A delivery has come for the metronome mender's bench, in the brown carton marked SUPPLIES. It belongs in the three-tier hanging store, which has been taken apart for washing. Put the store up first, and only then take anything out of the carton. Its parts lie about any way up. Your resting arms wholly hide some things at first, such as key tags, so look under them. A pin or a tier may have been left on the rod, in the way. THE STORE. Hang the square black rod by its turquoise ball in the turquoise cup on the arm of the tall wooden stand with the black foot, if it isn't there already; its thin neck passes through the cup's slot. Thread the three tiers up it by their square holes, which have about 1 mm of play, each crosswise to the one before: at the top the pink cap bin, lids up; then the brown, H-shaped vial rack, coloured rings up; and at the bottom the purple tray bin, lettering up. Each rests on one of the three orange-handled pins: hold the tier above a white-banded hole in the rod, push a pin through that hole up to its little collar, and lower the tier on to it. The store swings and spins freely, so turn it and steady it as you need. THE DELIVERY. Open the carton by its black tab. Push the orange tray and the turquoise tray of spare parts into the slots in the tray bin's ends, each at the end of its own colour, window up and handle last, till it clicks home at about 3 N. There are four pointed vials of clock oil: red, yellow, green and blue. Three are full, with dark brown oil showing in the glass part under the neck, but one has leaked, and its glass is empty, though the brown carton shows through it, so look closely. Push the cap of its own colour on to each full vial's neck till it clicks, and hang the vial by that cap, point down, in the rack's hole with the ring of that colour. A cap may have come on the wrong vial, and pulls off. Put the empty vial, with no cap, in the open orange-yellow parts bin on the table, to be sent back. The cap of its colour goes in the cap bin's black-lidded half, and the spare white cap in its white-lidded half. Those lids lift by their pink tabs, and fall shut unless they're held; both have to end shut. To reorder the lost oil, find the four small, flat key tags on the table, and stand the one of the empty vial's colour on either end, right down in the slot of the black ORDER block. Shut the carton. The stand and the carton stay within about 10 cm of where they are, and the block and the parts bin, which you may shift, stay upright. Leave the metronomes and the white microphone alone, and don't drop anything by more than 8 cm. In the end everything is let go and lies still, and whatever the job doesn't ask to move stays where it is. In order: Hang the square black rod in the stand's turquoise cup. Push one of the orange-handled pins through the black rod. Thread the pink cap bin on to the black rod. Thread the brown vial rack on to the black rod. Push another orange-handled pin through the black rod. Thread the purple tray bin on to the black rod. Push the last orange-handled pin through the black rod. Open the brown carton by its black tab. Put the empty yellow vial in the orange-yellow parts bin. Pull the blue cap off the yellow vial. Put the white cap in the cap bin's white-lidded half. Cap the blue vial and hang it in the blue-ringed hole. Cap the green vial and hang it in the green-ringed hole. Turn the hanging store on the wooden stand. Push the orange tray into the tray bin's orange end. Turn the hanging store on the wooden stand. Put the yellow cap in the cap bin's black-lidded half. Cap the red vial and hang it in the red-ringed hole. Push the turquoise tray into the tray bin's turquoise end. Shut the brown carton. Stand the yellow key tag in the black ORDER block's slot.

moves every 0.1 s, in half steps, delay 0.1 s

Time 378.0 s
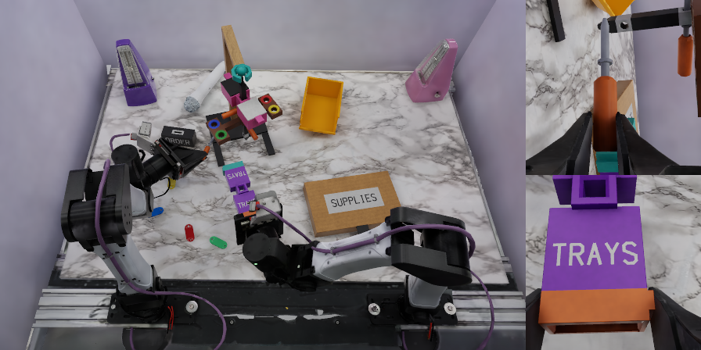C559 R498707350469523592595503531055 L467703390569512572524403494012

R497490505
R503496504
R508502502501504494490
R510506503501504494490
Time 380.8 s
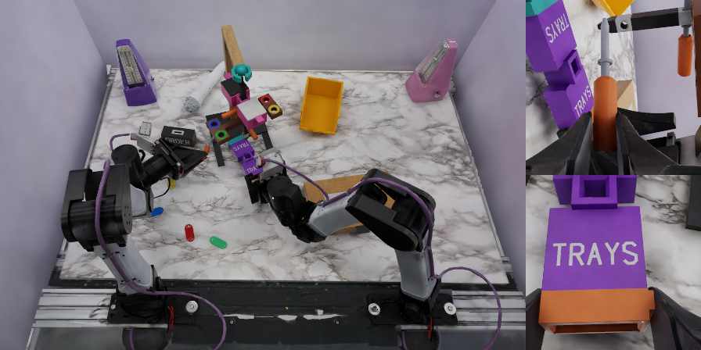C559 R503722385459527587589494544055 L467703390569512572524403494012

R474472516506484514490
R475472514506484514490
R476470517508486515490
R482474518507488513490
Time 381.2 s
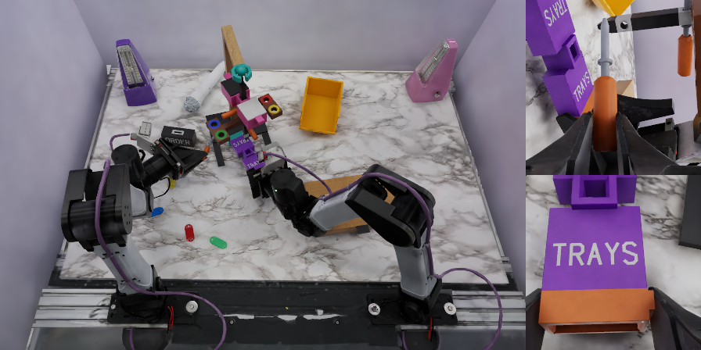C559 R503722389456527586588495546055 L467703390569512572524403494012

R483474516507488513490
R479472514507488513490
R479472514507488513490
R479472510507488513490
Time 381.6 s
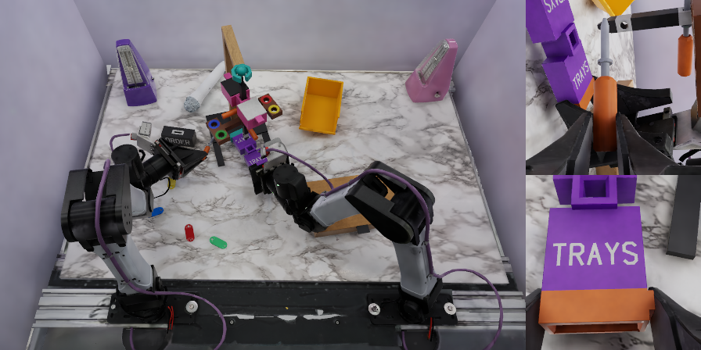C559 R505722392457527586589495546055 L467703390569512572524403494012

R478474505507488513490
R478474500507488513490
R475474496507488513490
R475472496507488513490
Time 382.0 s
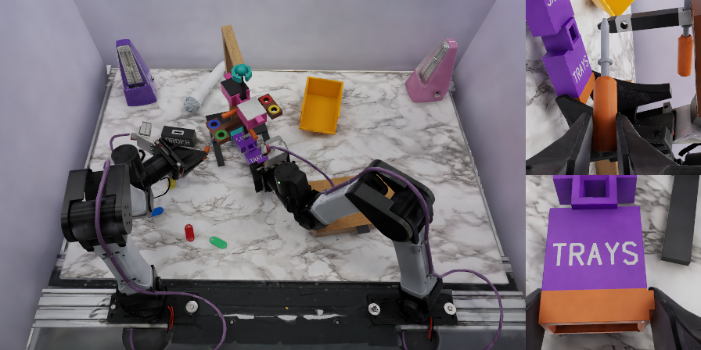C559 R505722393456527586588495547055 L467703390569512572524403494012

R477472497507490513490
R479472498507490513490
R484476501506494510490
R489482499505496507490
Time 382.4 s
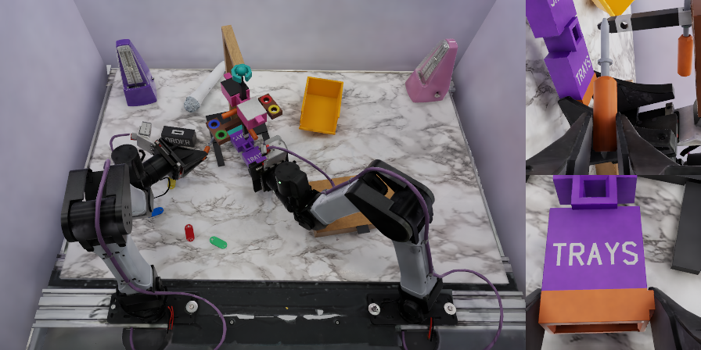C559 R503721393452524585587497550055 L467703390569512572524403494012

R496490500
hold
hold
R503504499
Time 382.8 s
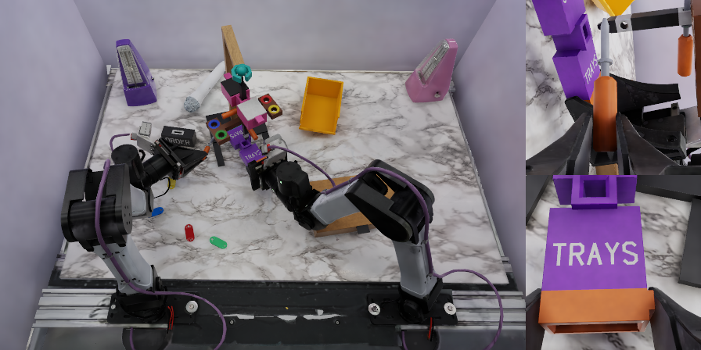C559 R502719393451520584586499551055 L467703390569512572524403494012

R503504499
R503504499
R503504499
R503504499
R503504499
R503504499
R503504499
R501504498
R501504498
R501504498
R503504499
R503504499
R503504499
R503502504
R503502508
R501502507
R501502507
R499502506
R499500506
R497500505
R497500505
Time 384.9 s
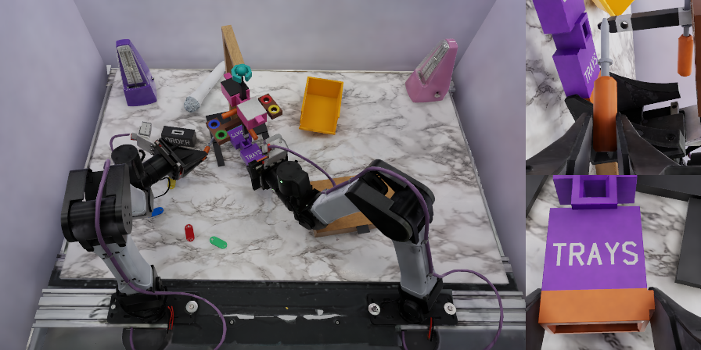C559 R502719394451521585586499550055 L467703390569513572524403494012

R496498503
hold
hold
hold
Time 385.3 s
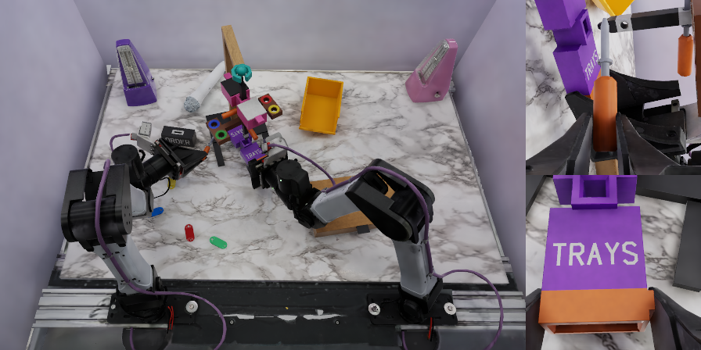C559 R502719394451521585587498550055 L467703390569513572524403494012

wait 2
R497480501
R497462501501500503490
R498450499
R498436499504500506490
R498422499505500507490
